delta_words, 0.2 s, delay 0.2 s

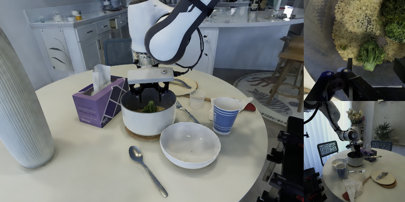R -17 345 587, 3 99 17, -100 4 -2, 70. Camera 435, -2 51 86, 100 3 0

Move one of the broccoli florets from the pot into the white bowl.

R left 6 down 33 away 9 tipleft 2 open 1
